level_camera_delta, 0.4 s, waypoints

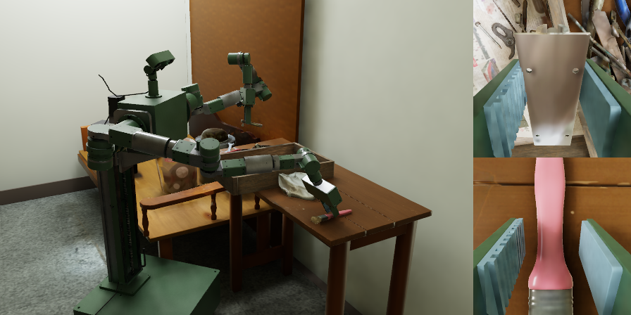R 353 776 1548, 44 87 24, 47 0 -88, 35. L 51 579 2094, 1 99 -16, -15 16 98, 32. Camera 804, 0 34 94, 100 0 0

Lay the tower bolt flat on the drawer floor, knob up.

R455405476500500499510 L498503498500501501468
